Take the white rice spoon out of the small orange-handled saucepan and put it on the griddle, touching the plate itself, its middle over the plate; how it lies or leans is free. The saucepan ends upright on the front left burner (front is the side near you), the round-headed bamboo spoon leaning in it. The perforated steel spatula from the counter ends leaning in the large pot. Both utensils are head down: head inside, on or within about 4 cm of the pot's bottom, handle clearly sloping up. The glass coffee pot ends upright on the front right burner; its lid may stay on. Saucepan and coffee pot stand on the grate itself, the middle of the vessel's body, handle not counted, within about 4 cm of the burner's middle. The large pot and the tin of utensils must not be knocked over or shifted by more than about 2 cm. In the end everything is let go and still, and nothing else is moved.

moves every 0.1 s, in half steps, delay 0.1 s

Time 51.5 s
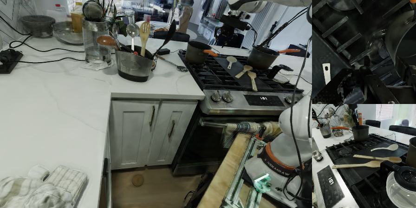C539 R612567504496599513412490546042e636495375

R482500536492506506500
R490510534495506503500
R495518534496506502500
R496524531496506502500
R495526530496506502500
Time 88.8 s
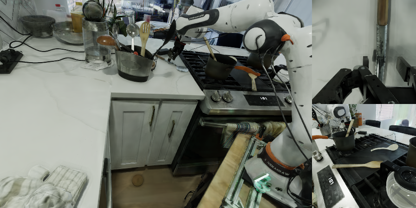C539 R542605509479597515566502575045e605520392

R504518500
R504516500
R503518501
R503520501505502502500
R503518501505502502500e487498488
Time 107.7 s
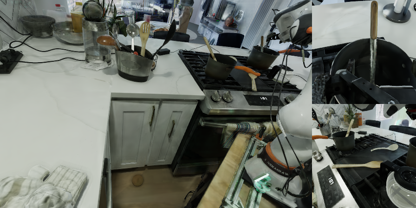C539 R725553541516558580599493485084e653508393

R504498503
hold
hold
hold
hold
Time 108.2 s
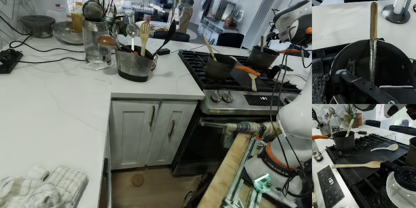C539 R725553542516558580599493485084e653509394

hold
hold
hold
hold
hold
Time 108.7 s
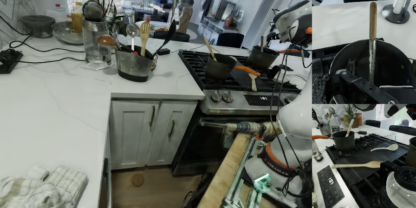C539 R726553542516558580599493485084e653509394

hold
hold
hold
hold
hold
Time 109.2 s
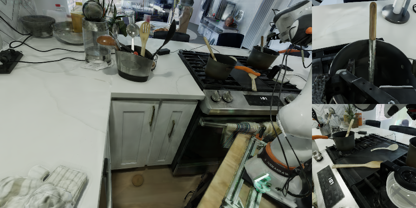C539 R726553542516558580599493485084e653509394

done
